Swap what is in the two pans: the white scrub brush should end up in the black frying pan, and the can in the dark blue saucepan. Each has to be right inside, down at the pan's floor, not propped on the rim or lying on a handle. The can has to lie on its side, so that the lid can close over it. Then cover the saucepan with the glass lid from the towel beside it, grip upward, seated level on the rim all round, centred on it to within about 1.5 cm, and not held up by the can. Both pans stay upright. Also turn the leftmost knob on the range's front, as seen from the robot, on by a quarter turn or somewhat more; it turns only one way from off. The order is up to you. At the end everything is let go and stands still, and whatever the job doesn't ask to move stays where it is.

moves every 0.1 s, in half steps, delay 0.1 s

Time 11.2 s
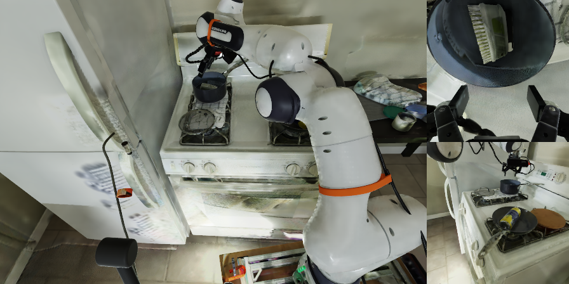C546 R475630490457589519542501591074e544579365

hold
hold
hold
hold
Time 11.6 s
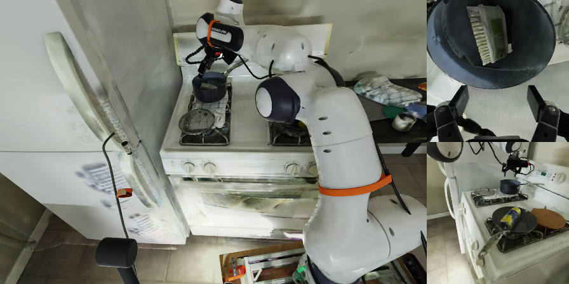C546 R475631490457589518542501591074e544579365

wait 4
R499532504500494500500
R495560509500488500500
R495558509500488500500
R491576516501486501500
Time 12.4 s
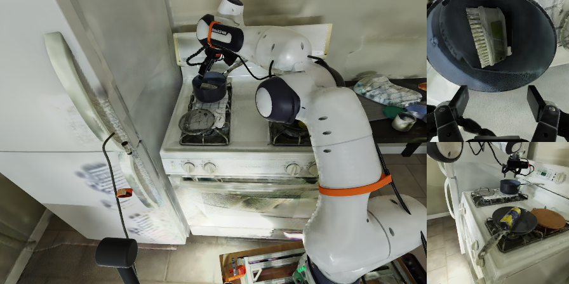C546 R475634489457589517539501592074e544580365

R485580519503484503500
R485564519502486504500
R485558519502490504500
R485548519503496506500
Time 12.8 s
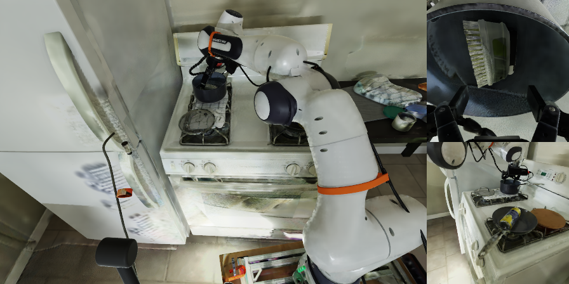C546 R475645489457589514532501595074e543584367

R488530519503498506500
R488528516502500507500
R489528512
R491530510
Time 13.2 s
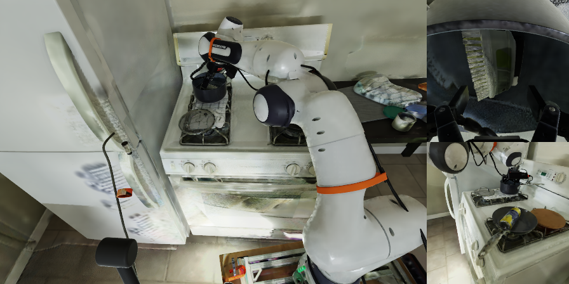C546 R474650491457589514531500595074e543587368

R490526508
R489524506501498501500
R490522505503498500500
R490522505503500497500
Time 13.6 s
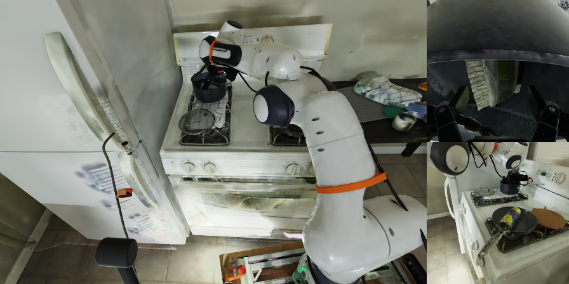C546 R474654491456589514531500595074e543588369

R490526505504500496500
R490528505505500494500
R490522505505500494500
R493516505504498493500
